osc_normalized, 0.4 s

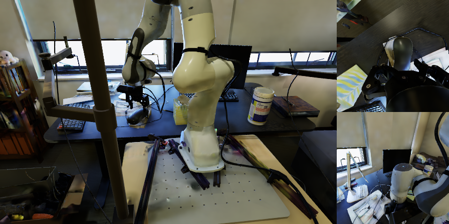R 375 276 79, -1 0 -100, 52 85 0, 87. Camera -666 205 628, 87 -9 -48, -11 -99 0

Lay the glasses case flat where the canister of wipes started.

[0.002, -0.001, -0.154, 0.000, 0.000, 0.000, -1.00]
